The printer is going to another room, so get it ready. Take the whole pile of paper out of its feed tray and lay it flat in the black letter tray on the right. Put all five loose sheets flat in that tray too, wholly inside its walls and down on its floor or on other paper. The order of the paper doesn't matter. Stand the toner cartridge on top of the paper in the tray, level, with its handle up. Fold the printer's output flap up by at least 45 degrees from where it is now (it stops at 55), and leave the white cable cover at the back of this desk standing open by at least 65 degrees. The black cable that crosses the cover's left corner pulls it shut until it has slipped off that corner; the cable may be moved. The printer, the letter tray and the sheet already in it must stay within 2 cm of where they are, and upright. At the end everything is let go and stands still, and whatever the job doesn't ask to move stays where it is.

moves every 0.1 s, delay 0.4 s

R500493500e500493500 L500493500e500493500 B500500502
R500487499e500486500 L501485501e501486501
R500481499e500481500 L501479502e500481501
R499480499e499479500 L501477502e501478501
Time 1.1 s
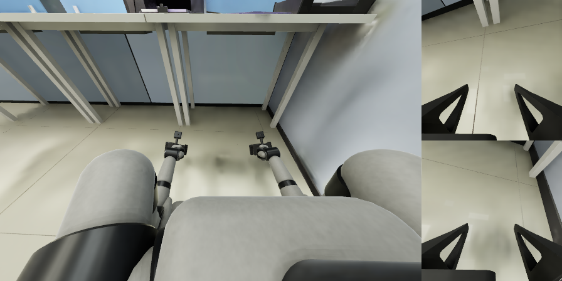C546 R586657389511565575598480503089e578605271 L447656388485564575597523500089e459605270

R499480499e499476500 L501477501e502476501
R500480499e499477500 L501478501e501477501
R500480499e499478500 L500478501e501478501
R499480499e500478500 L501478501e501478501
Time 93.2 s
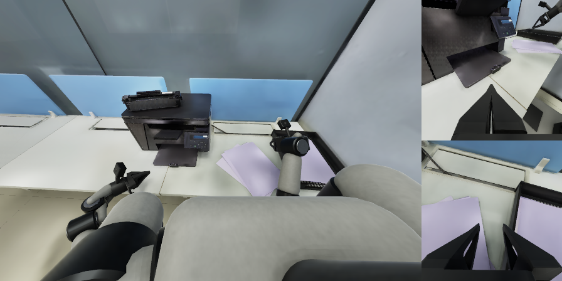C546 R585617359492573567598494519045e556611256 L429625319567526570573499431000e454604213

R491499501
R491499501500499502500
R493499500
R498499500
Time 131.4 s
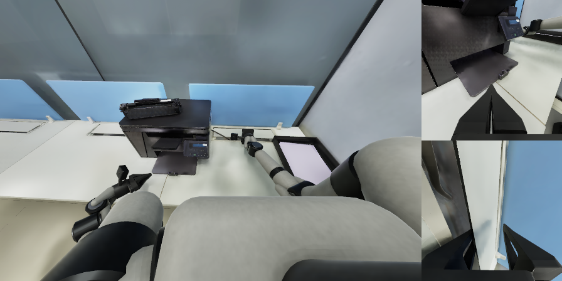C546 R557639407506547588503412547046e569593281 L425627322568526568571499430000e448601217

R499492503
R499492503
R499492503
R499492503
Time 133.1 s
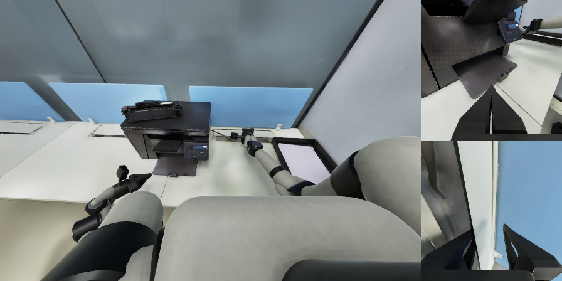C545 R560641407505547588502412547046e574596282 L429630320567526569572499431000e453604215

R499472503e501479501 L500480500e500480500
R499475505503499499500e501486501 L500487500e500487500
R499477508504499499500e499491502 L500493501e500493501
R498478509505499500500e498493503 L499497501e501495502
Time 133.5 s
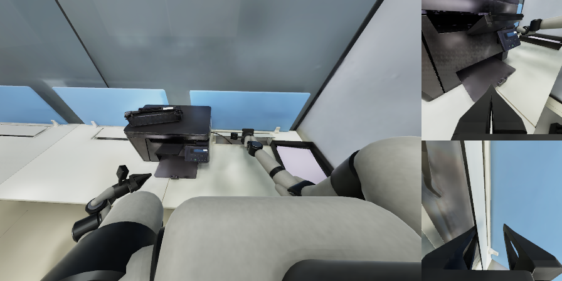C545 R557643409506548587503412548047e570597283 L425631323568526569571499430000e449605218

R499478508505499500500e498493503 L499497500e501495502
R499478509505499500500e498493503 L499497500e501495501
R499479509505500500500e498493503 L499497500
R499481508505500500500 L499497500
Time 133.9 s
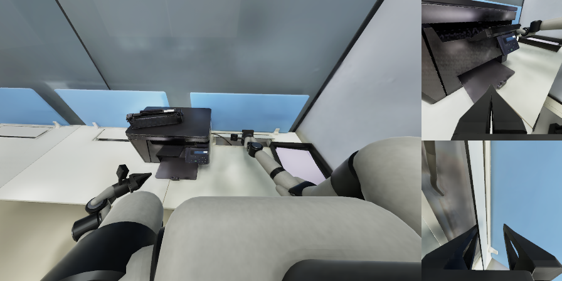C546 R558643408504550587502413550047e573595283 L428629321567526570572500431000e452603216

R499481508504500500500 L500497500
R499483507504500500500 L500497500
R499485506503500500500 L500497500
R499487505
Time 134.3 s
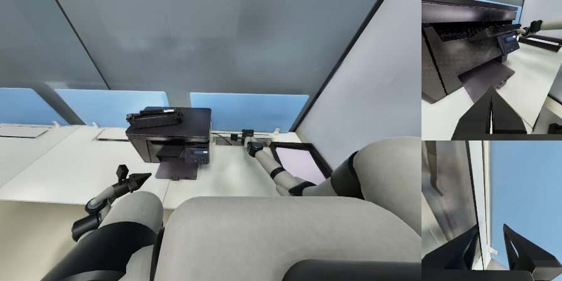C546 R558643408504549587502413549047e573595283 L427629321567526570572499431000e452603216

R500487505
R500488505
R500489504
R499491504
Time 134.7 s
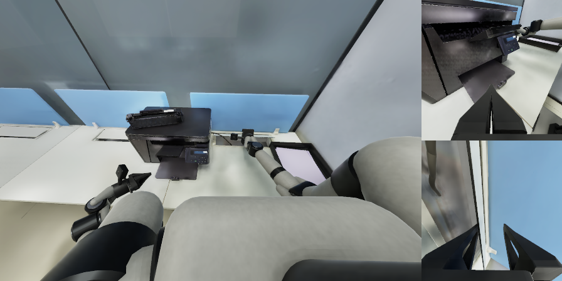C546 R558641408504548587502412548047e573595283 L427629321567526570573499431000e452603216

R499491504
R500492503
R500492503
R500492503
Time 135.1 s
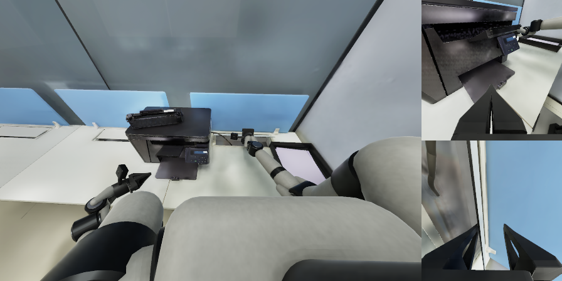C546 R558641409504548588502412548047e573595283 L427629321567526570573499431000e452603216

R499493503
R500493502
R499493502
R500493502
R500495502
R499495502
R499497501
R500508496
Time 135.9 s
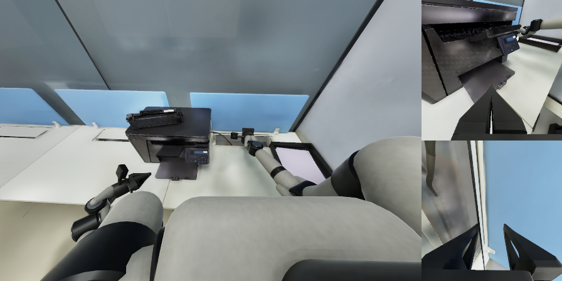C546 R558640409504547588502412547048e573595283 L427629321567526570573499431000e452603216

R500516492496500500500
R500516492496500500500
R501516492496500500500
R501516492496500500500 B505500500
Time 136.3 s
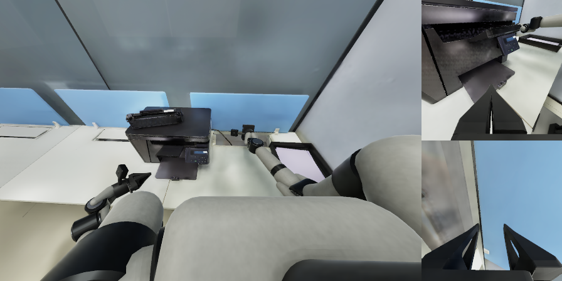C546 R558634412504543590501410543047e574594284 L427629321567526570573500431000e452603216

R501516492496500500500 B510500500
R501516492496500500500 B514500500
R501518492495500500500 B517500500
R502521491494500500500 B519500500
R503524490494501500500 B519500501
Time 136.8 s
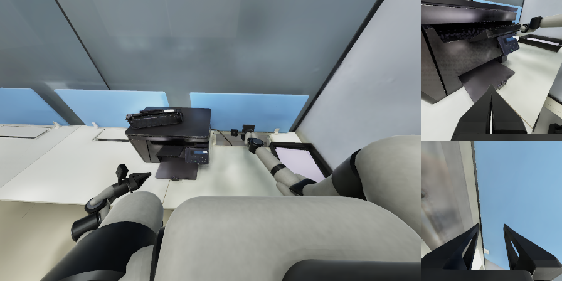C546 R558634412504543590501410543047e574594285 L427629321567526570573500431000e452603217

R502528487493501500500 B519500501
R503553478486501501500 B519500501
R506569471484501500500 B518500500
R504550478489501500500 B513500500
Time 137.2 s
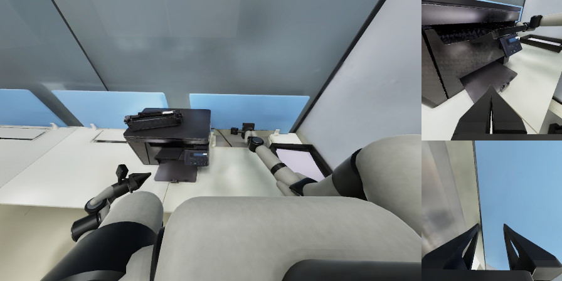C545 R556626412504537593501407537046e571592282 L426628321567526569572500430000e449602215

R502532486491500500500 B509500500
R502531486492500500500
R502531486492500500500
R501529487493500500500
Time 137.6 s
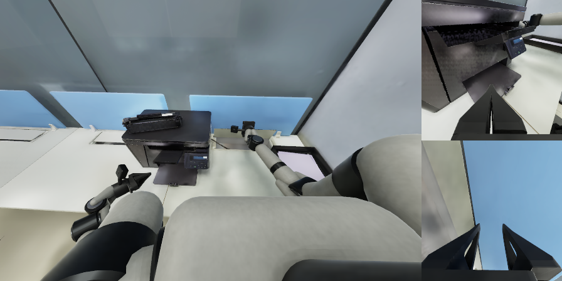C546 R559626413505537593501407537043e574591283 L428627320567526569572500431000e452602215

R502529487493500500500
R502529487493500500500
R502529487493500501500 B505500500
R502529487493500500500 B510500500
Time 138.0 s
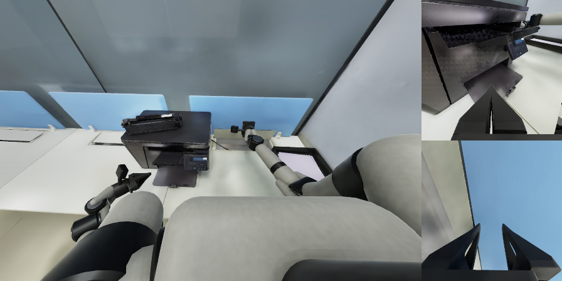C545 R560628413504538592501407538042e576593284 L431629320567526570573500431000e456604215

R502529487493501500500 B514500500
R502530487493501500500 B517500500
R502530486493501500500 B513500499
R500530486492500501500 B510500497
R498530486492499501500 B507500497
R499531486492500501500
R500531486493500501500
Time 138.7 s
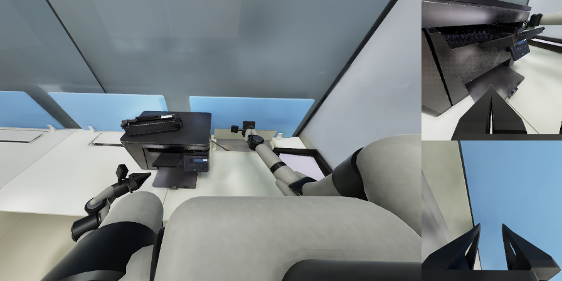C546 R561628412506538592501407538042e574593282 L429629320568526569572500430000e452604215

R501531486493500501500
R501531486493500501500
R500524486493500501500e500497494 L500493500e500492500
R501517486493500501500e500489494 L500485500e500485500
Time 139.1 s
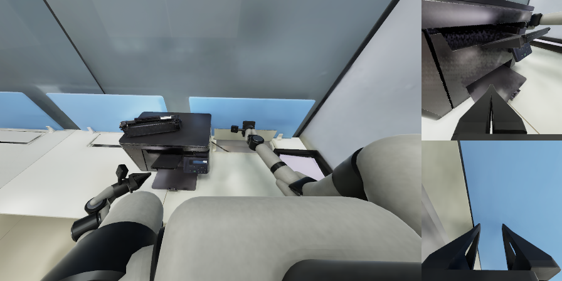C546 R562632415504538592501407538042e577598286 L432634322567526570572500431000e456608218

R501510487493500500500e500484495 L500480500e500480500
R501503489494501500500e500482495 L500479500e500478500
R501503491496501500500e500488496 L500486500e500485500
R501503494e500494497 L500492500e500492500
R501503497e500498498 L501497500e501497500
R501503498e500499499 Le501498500
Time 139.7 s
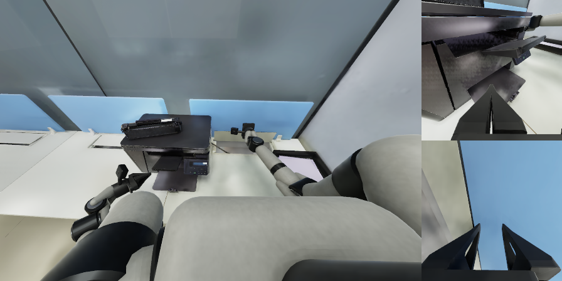C546 R558632409504541591501409541042e574594282 L428629318567526570572500431000e453604213

R501503498e500499499 Le500498500
R501503498
R501503498
R501503498
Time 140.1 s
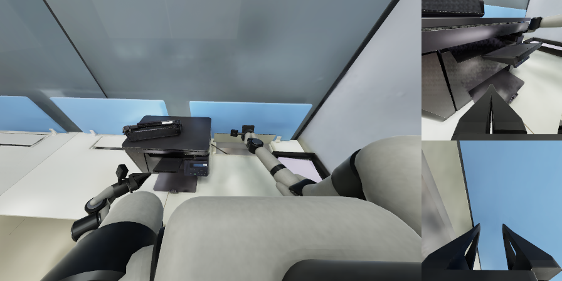C545 R560633410505543590502410543043e574592283 L429627322568526569571500430000e452601217

R501503498
R501503498
R501503498
R501503498
R501503498
R501503498
R501503498
R501503498
R501503498
R501503498
R501503505
R501502511
R501488508
R499473501
R500463485
R499456474503499500500
R500466468
R502475468
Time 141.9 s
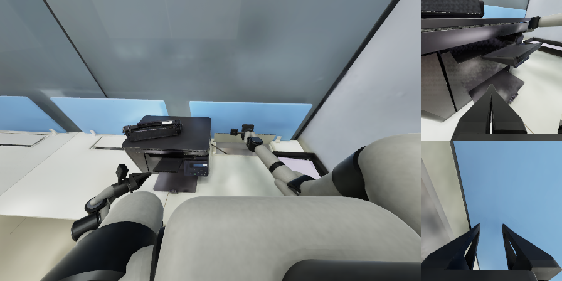C545 R560633412506546589502411546043e574591284 L429626322568526569571500430000e452601217

R499476469
R498479484503500499500
R497474483500499500500
R495467474497499501500
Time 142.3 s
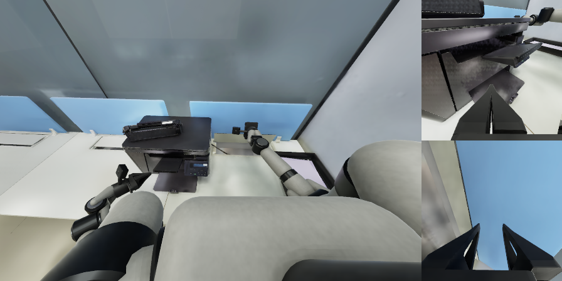C545 R560622400505547588503411546044e583593274 L429626322568526569571500430000e452601217

R489460475493498502500
R488465481488498503500
R488463485487498504500e519475515
R486455488488497504500e518472520
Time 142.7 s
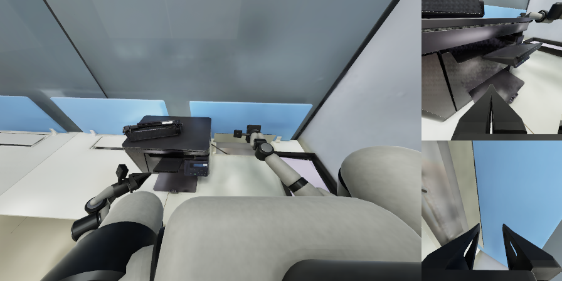C545 R560618389505550586503414550044e589593266 L429626322568526569571500430000e452601217

R487455489488497503500
R486458488488497504500
R483460487488497504500
R482460488488497504500
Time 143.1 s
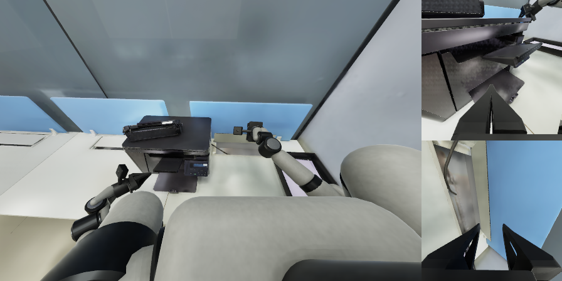C545 R555610378500569572507428569044e597588266 L429626322568526569571500430000e452601217

R476459491488497504490e505461532
R472459495489497504490e501455536
R471460502493498501495
R469464506497498500500
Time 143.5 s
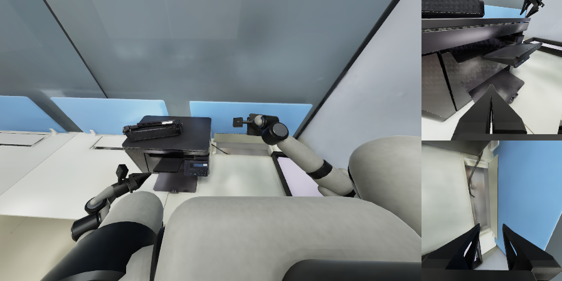C545 R550601371493585553508448585044e600578274 L429626322568526569571500430000e452601217

R469471504499497501500
R470472507499498501500e487466525
R466473509499498500500e483460528
R463467512501498500500
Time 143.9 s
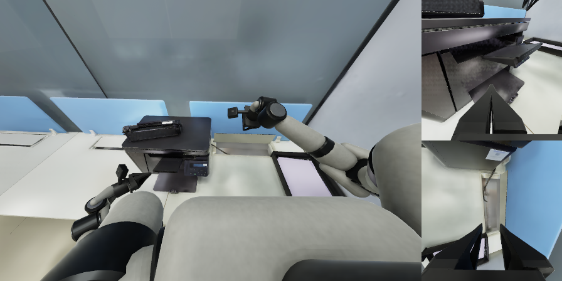C545 R540592367489593534508466594034e600565286 L429626322568526569571500430000e452601217

R460466512501498501500
R459473507498497501500
R458474506497497501500e470465521
R472477505e482468513
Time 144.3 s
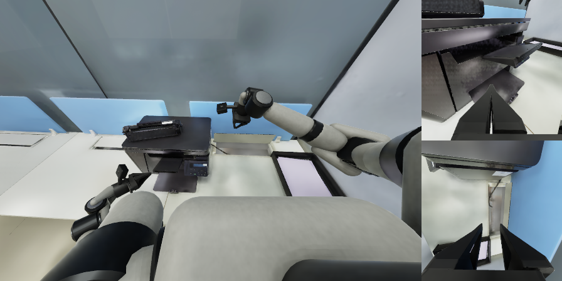C545 R528588367488596526506475597034e593555296 L429626322568526569571500430000e452601217

R473473509503498500500
R467475508500498501500
R458476505497497501500
R469478502500496501500e478472508
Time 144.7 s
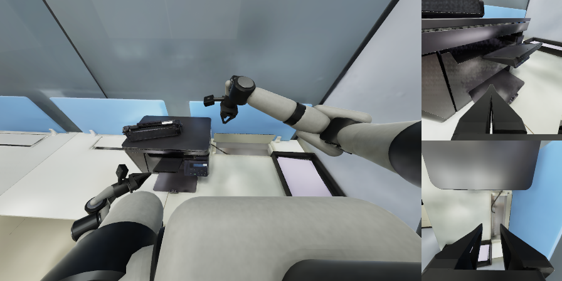C545 R515583369486598517505484599034e582547304 L429626322568526569571500430000e452601217

R470478503501496501500e477468506
R468475508500498500500
R463474509500498500500
R467477501500495501500
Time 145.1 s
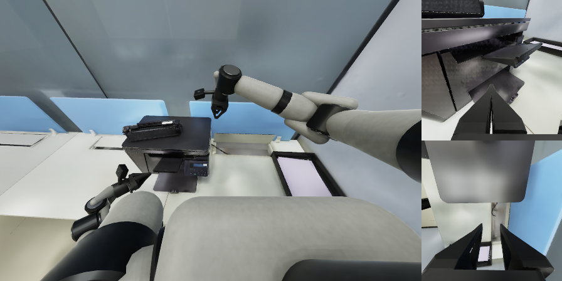C545 R504579371485598511504489599034e572540308 L429626322568526569571500430000e452601217

R472479501501496501500e477476500
R477481504500498501500e478474499
R479480507503498500500
R478482502502497500500
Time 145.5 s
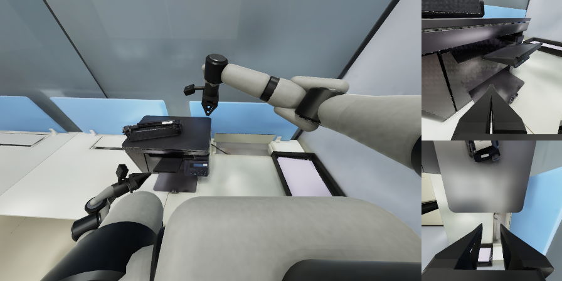C545 R495575372486599506503495600034e562532311 L429626322568526569571500430000e452601217

R481484501502497500500
R485484502502497501500e485479496
R485484502502497501500e486477495
R487483505504498499500
